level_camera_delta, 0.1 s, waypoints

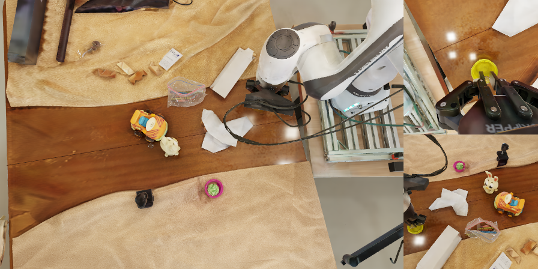R 207 909 329, 9 100 1, -97 9 21, 18. Camera 974, 0 98 21, 100 0 0

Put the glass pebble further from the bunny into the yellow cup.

R500515500500501500482
